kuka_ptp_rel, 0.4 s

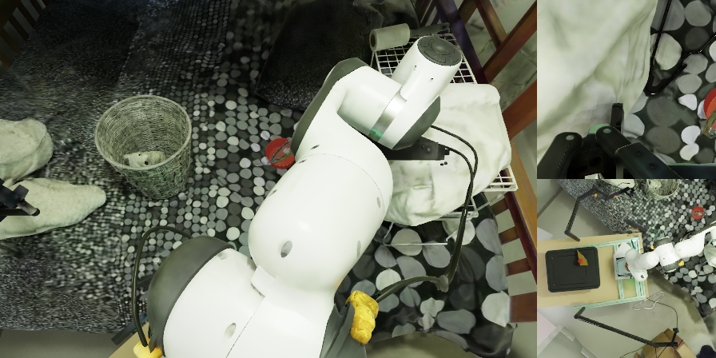R joints 18 18 -8 -94 7 118 -37, 662 142 355, 8 7 -99, -70 72 0, 72. Camera 183 31 1011, 32 32 -89, 71 -71 0

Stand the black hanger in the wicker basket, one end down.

PTP_REL {A1 0.64, A2 -0.03, A3 -0.80, A4 -0.08, A5 0.29, A6 0.05, A7 -0.28}
GRIP(71.9)
